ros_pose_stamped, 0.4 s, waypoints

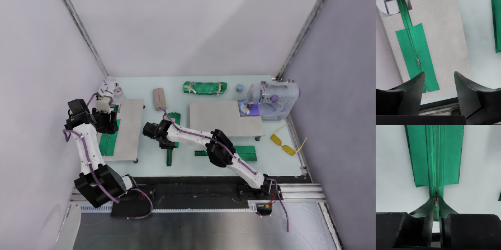R 231 138 42, 37 -4 -93, -6 -100 2, 8. L 266 399 202, 62 -14 -77, -22 -98 0, 54. Camera -183 19 958, 51 2 -86, 0 -100 -2
right_pose: {position: {x: 0.2307, y: 0.1377, z: 0.0422}, orientation: {x: 0.981, y: -0.027, z: 0.190, w: 0.014}}
right_gripper: {position: 0.0081}
left_pose: {position: {x: 0.2657, y: 0.3991, z: 0.2017}, orientation: {x: 0.936, y: -0.104, z: 0.334, w: 0.036}}
left_gripper: {position: 0.0537}

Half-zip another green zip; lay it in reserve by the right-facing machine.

right_pose: {position: {x: 0.2309, y: 0.1300, z: 0.1195}, orientation: {x: 0.980, y: -0.023, z: 0.195, w: 0.010}}
right_gripper: {position: 0.0010}
left_pose: {position: {x: 0.2194, y: 0.3622, z: 0.1964}, orientation: {x: 0.938, y: -0.229, z: 0.252, w: 0.068}}
left_gripper: {position: 0.0539}
